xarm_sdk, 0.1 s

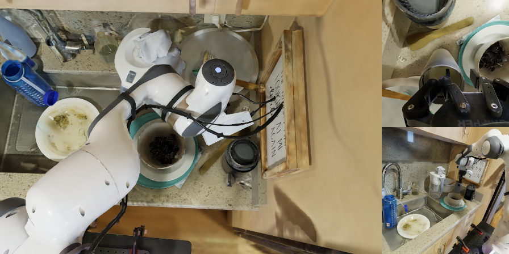R 555 -320 333, -1 2 -100, -51 86 3, 45. Camera 269 -287 1276, 27 1 -96, 6 -100 1
arm.set_servo_cartesian([555.4, -320.5, 332.6, 178.4, 0.1, -149.5])
arm.set_gripper_position(435)

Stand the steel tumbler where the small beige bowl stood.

arm.set_servo_cartesian([533.0, -309.1, 382.9, 178.4, 0.1, -149.5])
arm.set_gripper_position(436)
